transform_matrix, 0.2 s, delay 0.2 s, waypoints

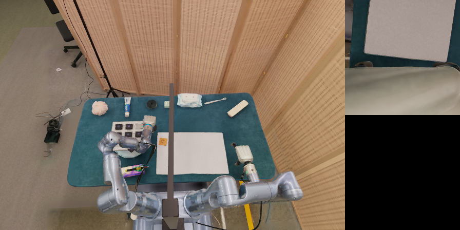R 287 -392 142, 23 38 -90, 95 9 29, 103, tips -24 69 138, -34 157 144, -32 80 87, -47 77 77, -62 78 66. L 512 117 115, 0 -16 -99, 99 -12 2, 40, tips 0 89 122, 17 126 143, 24 77 98, 36 78 78, 52 78 69. Camera -129 -8 1287, 53 -1 -85, -3 -100 -1
right matrix: -0.193 0.953 0.235 0.287 0.921 0.093 0.379 -0.392 0.339 0.289 -0.895 0.142; gripper: 0.103; thumb: -0.024 0.069 0.138; index: -0.034 0.157 0.144; middle: -0.032 0.080 0.087; ring: -0.047 0.077 0.077; little: -0.062 0.078 0.066
left matrix: 0.120 0.993 -0.005 0.512 0.979 -0.119 -0.164 0.117 -0.163 0.015 -0.986 0.115; gripper: 0.040; thumb: 0.000 0.089 0.122; index: 0.017 0.126 0.143; middle: 0.024 0.077 0.098; ring: 0.036 0.078 0.078; little: 0.052 0.078 0.069

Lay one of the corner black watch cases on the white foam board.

left matrix: 0.139 0.990 -0.005 0.490 0.977 -0.138 -0.164 0.068 -0.163 0.018 -0.987 0.085; gripper: 0.022
